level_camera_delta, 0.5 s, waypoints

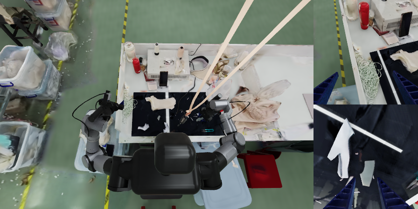R 399 1195 298, -15 99 -8, 48 0 -88, 42. L -278 935 371, 20 59 78, 97 -1 -24, 103. Camera 1215, 1 94 34, 100 -1 0

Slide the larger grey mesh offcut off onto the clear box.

R499511498500500500501
